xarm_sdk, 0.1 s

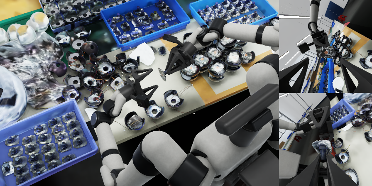R 389 -123 237, -14 93 -33, 76 -11 -64, 15. L 398 -52 236, -10 -99 8, -42 -3 -90, 77. Camera -141 409 1282, 42 -31 -85, -59 -80 0
right.set_servo_cartesian([388.9, -122.7, 236.7, -117.1, -43.8, 28.2])
right.set_gripper_position(138)
left.set_servo_cartesian([397.7, -52.4, 236.0, -85.1, -24.7, 172.5])
left.set_gripper_position(728)

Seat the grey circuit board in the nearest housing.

right.set_servo_cartesian([388.9, -122.5, 236.9, -117.1, -43.8, 28.2])
right.set_gripper_position(0)
left.set_servo_cartesian([394.7, -65.0, 236.0, -85.2, -25.0, 172.4])
left.set_gripper_position(736)
